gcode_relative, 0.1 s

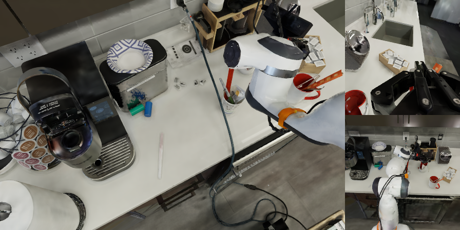R 644 -281 304, 5 -93 -37, -97 -13 19, 5. Camera 334 342 902, 39 -19 -90, -43 -90 0

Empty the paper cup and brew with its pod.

G91 G1 X-2.6 Y-11.5 Z-1.3 A0.2 B-0.3 C-0.5 S0.0
